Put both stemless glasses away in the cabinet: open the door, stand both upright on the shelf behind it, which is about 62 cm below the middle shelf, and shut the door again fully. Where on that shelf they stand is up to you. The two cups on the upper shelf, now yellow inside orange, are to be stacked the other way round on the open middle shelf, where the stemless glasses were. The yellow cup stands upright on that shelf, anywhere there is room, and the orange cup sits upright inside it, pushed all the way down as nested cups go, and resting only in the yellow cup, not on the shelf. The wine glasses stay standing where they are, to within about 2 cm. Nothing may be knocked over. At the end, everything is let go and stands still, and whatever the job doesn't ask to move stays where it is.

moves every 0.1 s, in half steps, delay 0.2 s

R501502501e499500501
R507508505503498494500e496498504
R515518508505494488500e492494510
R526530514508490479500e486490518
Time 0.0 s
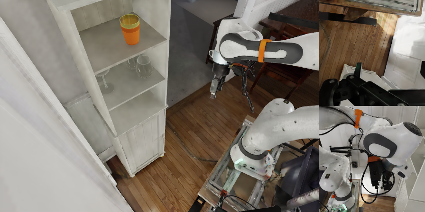C554 R573688401498594467448471420088e647597333

R533542521511484471500e477486526
R538550527516480464500e471482534
R541556536519474458500e464478541
R542558543524470454500e458476546
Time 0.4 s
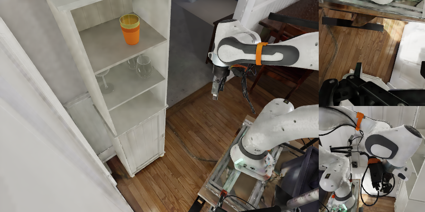C554 R577691403508595470450478417088e646596335

R541558552527466452500e451476550
R541554560529460449500e445476552
R535550568531454448500e439476555
R527544575534448448500e432478556
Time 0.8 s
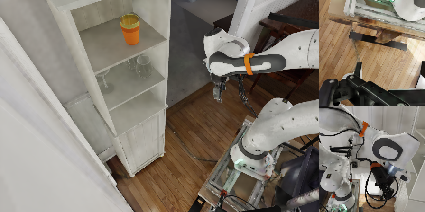C554 R585699409533593483461497408088e640593341

R514540581534442448500e426480556
R499536585535434449500e419484554
R479532584534428451500e415486552
R459532580533424454500e410490549
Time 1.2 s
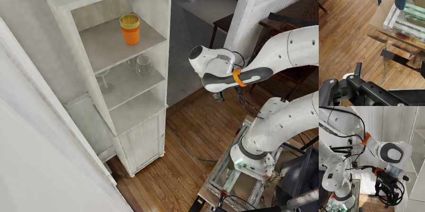C554 R591705420558581510490519402088e631590348

R437534573532418455500e406496548
R417538564529414458500e402500543
R398544549525410462500e400504539
R384552532520408466500e398508533
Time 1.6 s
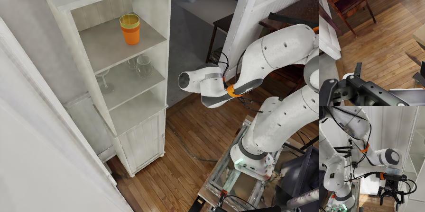C554 R586709433564560547534532412088e619589355

R372560513516406467500e401514528
R365570490511406471500e401518522
R363580468507406472500e403522518
R367590445501408475500e406524512
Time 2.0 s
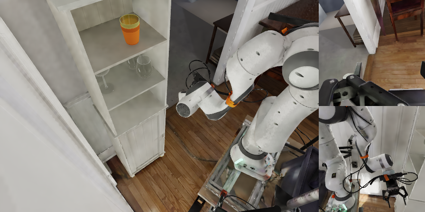C554 R570715439543543579576529442088e605590360

R376596426497410476500e410528508
R388600409493412477500e415530501
R402602397491416478500e419530497
R421602391488422478500e425532495
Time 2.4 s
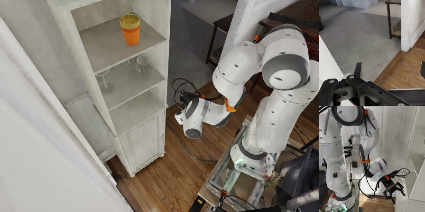C554 R549728432507538592598516486088e591593362

R438600386487428480500e432532494
R452596384484434482500e438530491
R466588385484440485500e445528490
R477578391485446487500e454526488
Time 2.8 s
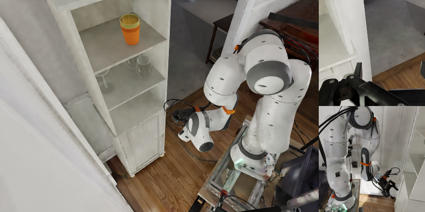C554 R537743417475545586597505525088e580598362

R488566403486454488500e462522488
R496554415488462489500e471518489
R501540432489472491500e479512489
R501526450492480497500e489506491
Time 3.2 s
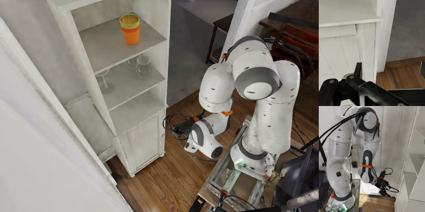C554 R533754402458553574587499550088e573602361

R502512469494488500500e497502494
R502504479496492501500
R502500485496496501500
R502498487497496503500
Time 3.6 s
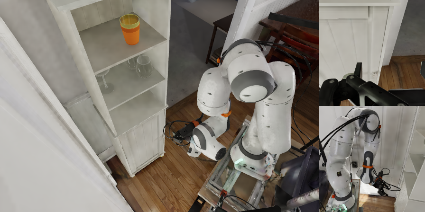C554 R532759396454557568582497557088e570604360

R503498489
R503498489
R503498489
R503496492
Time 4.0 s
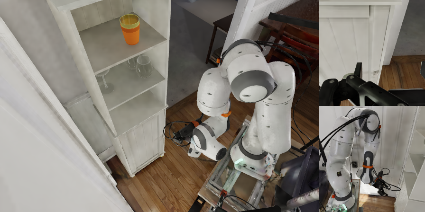C554 R532759396453557568581498558088e570604360

R500496494
R499494499
R497494500
R499494501
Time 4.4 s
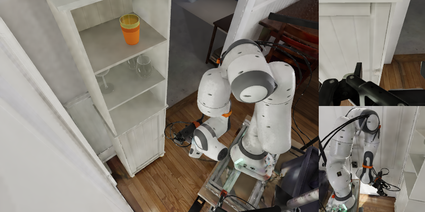C554 R533759394452558566581499559088e570604360

R499494501
R498494504
R500494503
R500494503
R500494503
R500494503
R500496503
R500496503
hold
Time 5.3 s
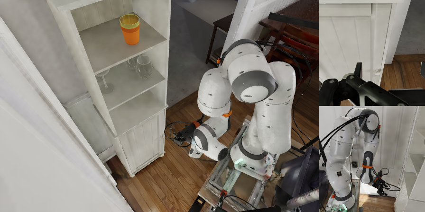C554 R533759394452557566581499559088e570604359

hold
hold
hold
R495526510499500499472
R489550518497500497472
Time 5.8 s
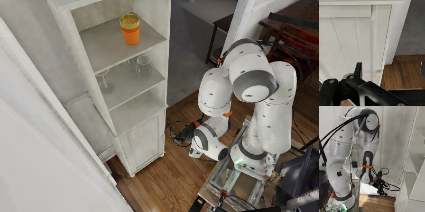C554 R533758394452557566581499559088e571603359

R486578526497500497474
R483606535496502496490
R480628537495504494500
R478642539495504494500
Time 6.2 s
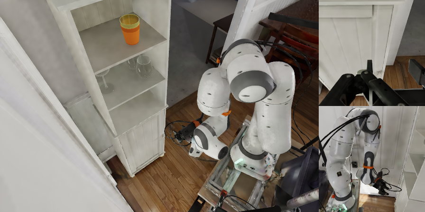C554 R532760396450557565579500561059e568605361

R480646540495504494500
R480646540495504494500
R487620531496504493500
R487618531496504493500
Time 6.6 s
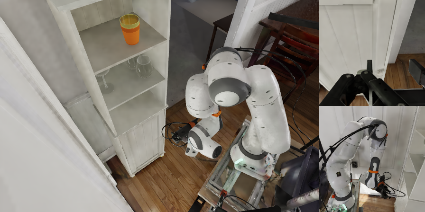C554 R528773401450558564579500561059e557616365

R487618531495504494500
R484624533495504494500
R491608529496504496500
R494616529495504494500
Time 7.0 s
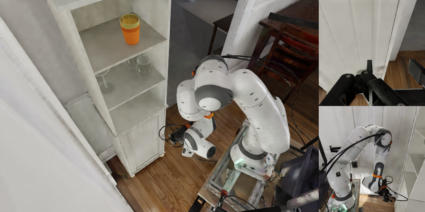C554 R526785404451560564579500561059e549628368

R494622529493504495500
R491630532493502495500
R496614525493504495500e467602517
R499620525493504493500e468608515
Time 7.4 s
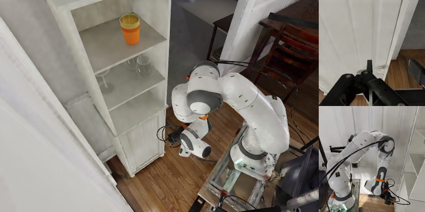C554 R523795408451560563579500561059e545637371

R499626525492504491500
R494634527490502492500
R498616521492502494500
R502622523492504494500
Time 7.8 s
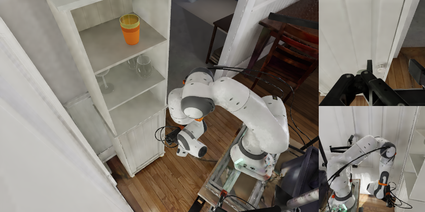C554 R520806412452561563579499561059e541648374

R504626526492504494500e487614512
R501636528492504494500e490622509
R505618523493502493500
R502622523493502493500
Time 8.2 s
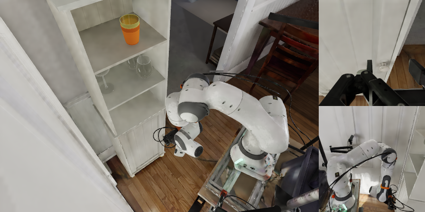C554 R517817416453562562579500561059e539658375

R502626523492502494500
R499634525492502494500
R506616522492502494500e507606505
R504618529493504493500e511610506
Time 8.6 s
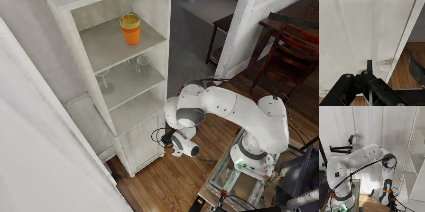C554 R514827420453564561579500561059e539668376

R498618534493502493500
R496610531495502494500
R494606532495502494500
R497604532495502494500
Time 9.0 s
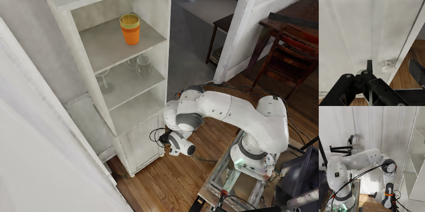C554 R511837425454565561579500561059e540678377

R507588523495502494500
R516574512496502493500
R525560501496500493460
R523550501497500494460
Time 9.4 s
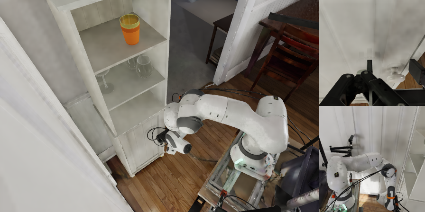C554 R507844430454565560580501560059e541686379

R521544500497500494460
R518540502497500494460
R507538493497500497473e509534498
R507538493497500497473
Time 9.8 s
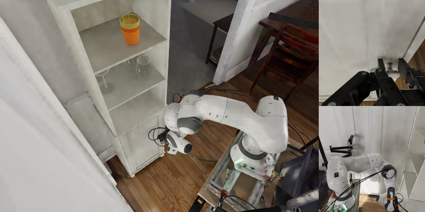C554 R509846431455566560580500560027e542688379

R507538493497500497473
R507538493
R507538493
R507538493
R507538493
R517538480497506497490
R526538466497512497490
R540538440497522497490
R554538414497532497490
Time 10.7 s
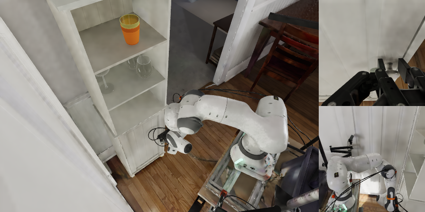C554 R509846431455566560580500560027e542688379

R562538398496536498490
R564538383493540498490
R563538376490542498490
R562538369490542498490
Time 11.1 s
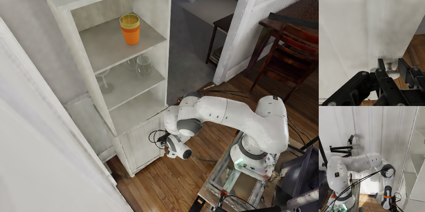C554 R513846425461564567586498551027e541688376

R548538392489532497490
R542538392490532498490
R538538387489534497490
R536538384489534497490
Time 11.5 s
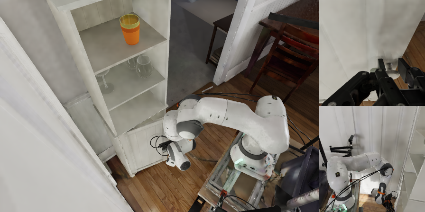C554 R519846413473563573593499536027e539687372

R531538383490534498490
R527538387490532498490
R520538409490524498490
R516538429493518498490
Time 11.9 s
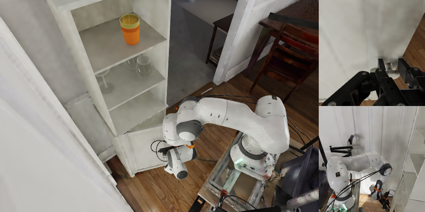C554 R523846401483564575598499522027e539687369

R512538451494512497490
R509538465494508497490
R509538471494508497529
R510538472494506497529
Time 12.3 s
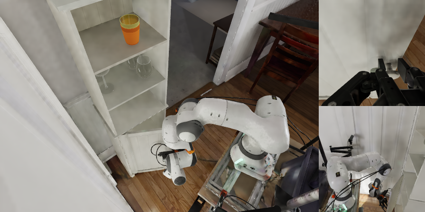C554 R524846394488565575599500515026e539687368

R510538472494506497529
R513536475496506496519
R521528484497506494508
R519516494500504494500
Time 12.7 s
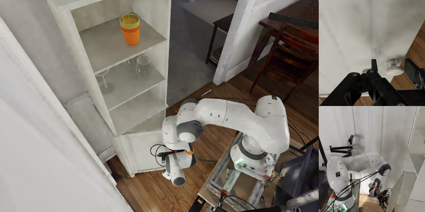C554 R522848392488566574599501515051e539689368

R511504501
R503496503
R500490503
R497490503
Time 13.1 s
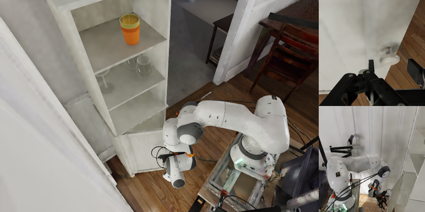C554 R525852390491567574599499512055e540692367

R499490501
R499490501
R501468486
R503446473
R509406462497498500460
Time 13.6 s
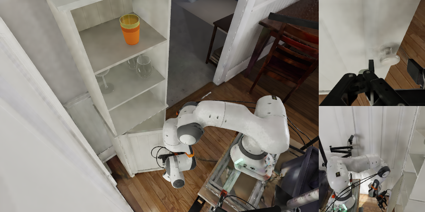C554 R525852390492567574599499512055e539692367

R516368456494494500460
R524336470490492498460
R526362487493494501463
R531354499490492501477e502338514
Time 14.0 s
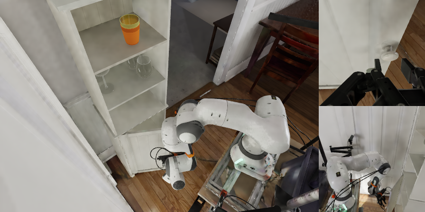C554 R524844385491569572599498514030e538684366

R535352500484492501489e516330521
R538340501482490500500
R537326502479486500500
R528364504484488503500
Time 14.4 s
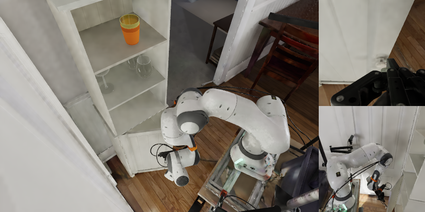C554 R526825383490572569598496519000e537663366

R528362507483486502500
R532360514482482500500
R533350519480478499500
R539338540479476498500
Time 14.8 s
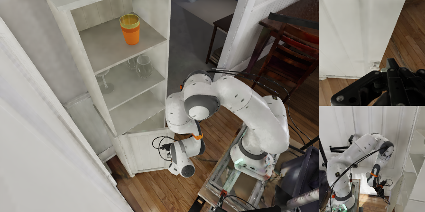C554 R529805383488577563597497522000e543640369

R542330559480474496500
R536370551486480499500
R538374560489478499500
R541378563489476499500
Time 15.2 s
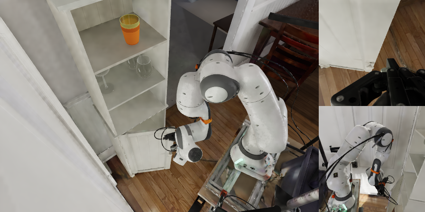C554 R533786387485584553595498531000e556620372

R529388576487476498500
R516392596490478498500
R498418593494484500500
R488446576499488501500
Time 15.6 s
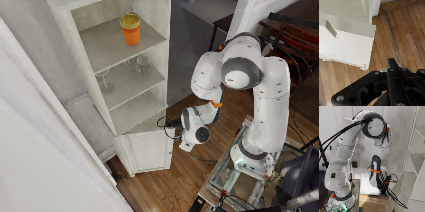C554 R537771396482588545592498540000e572606374

R482474554501490501500
R477490540501490501500
R477498534501492501500
R481502533500492500500
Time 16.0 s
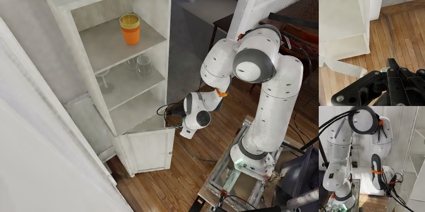C554 R536762406481588543591499542000e581600375

R486504535500494500500
R488506535500494500500
R490508536
R491510535500494497500
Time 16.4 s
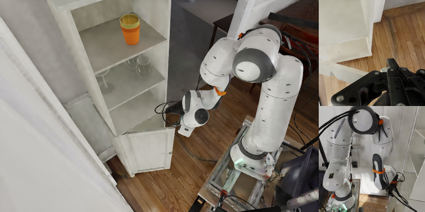C554 R533761408479588543590500543000e581600375

R494512529500494497500
R497514524500494497500
R499514520
R502514517
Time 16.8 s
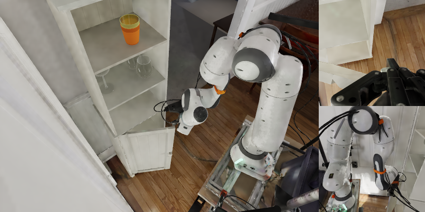C554 R532760411479588543590500544000e581600376

R500514518
R500514518
R501512516
R501510513
R500506506
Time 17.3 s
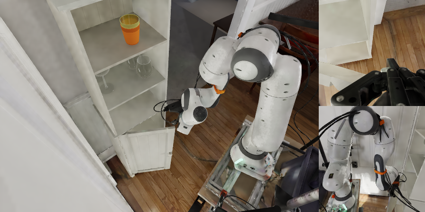C554 R532761412479588543589499545000e581601377

hold
R497498497
R499496496
R499496496
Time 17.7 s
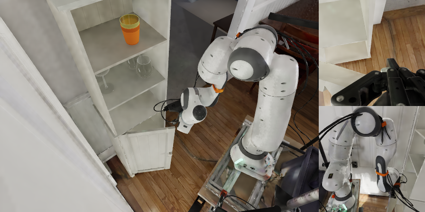C554 R532763413480588542589499546000e579602378

R499496496
R500496497
R500496497
R500496497
R500496497
R500496497
R479498492
R458500487
R437502484
R423506483
R423512481
R429520478
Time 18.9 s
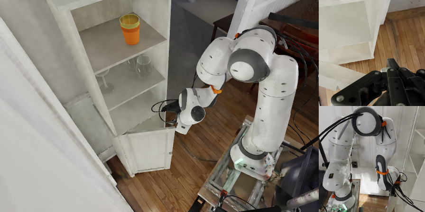C554 R527762411478588542589500546000e578602377

R455524465497496494500
R478524452499494493500
R500522443500494494500
R510518437500494494500
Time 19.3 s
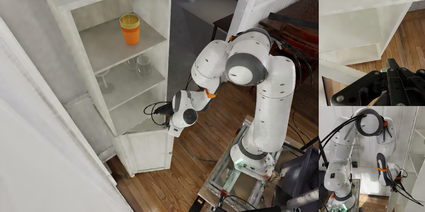C554 R517761406476588541588502548000e575604375

R519514423
R523510412
R524506425503504497500
R521502422503506497500
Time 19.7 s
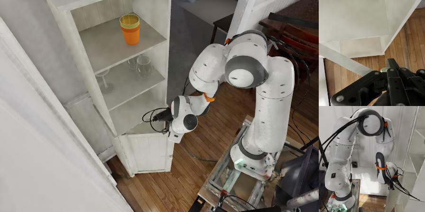C554 R516763396474589539585501553000e573604373

R518496422504506499500
R516492429504508499500
R512490424506508500500
R510488418506508500500
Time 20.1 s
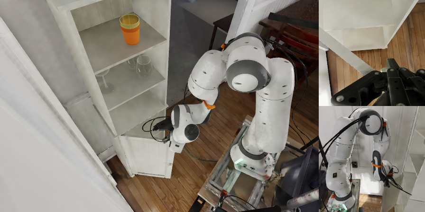C554 R517765383475589538584501554000e572604369

R506488414507508499500
R509488438506506497500
R503488438506506497500
R499490439506506497500
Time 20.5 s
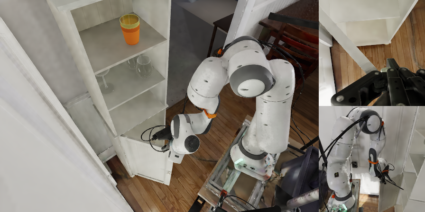C554 R515765370475589538584501554000e571604364

R492490432506506497500
R493492447506504497500
R483492443504502496500
R475496439504502496500
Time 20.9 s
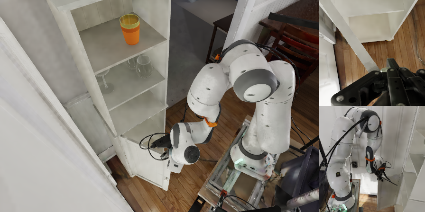C554 R514765359475589539585502552000e570604359

R476498452504502496500
R469502445504502496500
R468508440505502493500
R465512440503504492500
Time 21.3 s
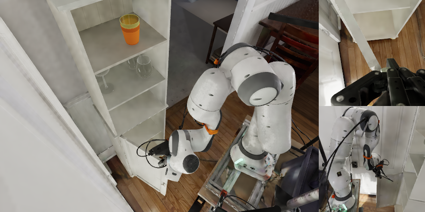C554 R511763350473588539585503553000e570604356

R465516440503504492500
R477518459503504492500
R488520478503502492500
R498494504507504493500
